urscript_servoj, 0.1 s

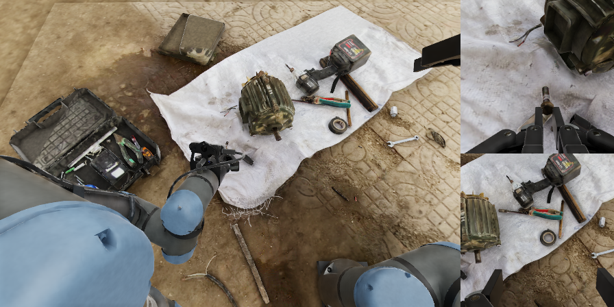R joints -72 -54 -111 -75 83 15, 378 -360 440, 50 2 -86, 1 -100 -2, 88. L joints -113 -106 -155 41 94 -15, 367 30 100, 74 -23 -64, -18 -97 14, 12. Camera 66 -2 746, 42 2 -91, 2 -100 -1
servoj([-1.2550, -0.9416, -1.9447, -1.3152, 1.4417, 0.2677]) # right
rq_move(0) # right
servoj([-1.9738, -1.8500, -2.7033, 0.7224, 1.6480, -0.2624]) # left
rq_move(221) # left

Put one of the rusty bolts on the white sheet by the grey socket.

servoj([-1.8063, -1.9171, -2.7835, 0.7750, 1.5171, 0.0283]) # left
rq_move(255) # left
